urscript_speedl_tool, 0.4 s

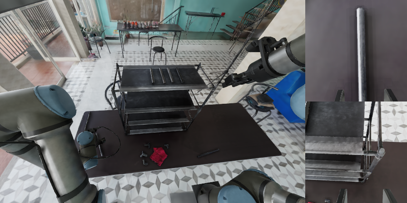R 362 294 371, -7 88 48, 99 0 15, 45. L -380 903 299, -13 97 22, 87 0 50, 50. Camera 952, 5 76 65, 100 -6 0

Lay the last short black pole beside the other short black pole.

speedl(in_tool([0.000, 0.000, 0.000, 0.00, 0.00, 0.00]), a=5) # right
rq_move(122) # right
speedl(in_tool([-0.001, 0.000, 0.055, 0.00, 0.00, 0.00]), a=5) # left
rq_move(108) # left
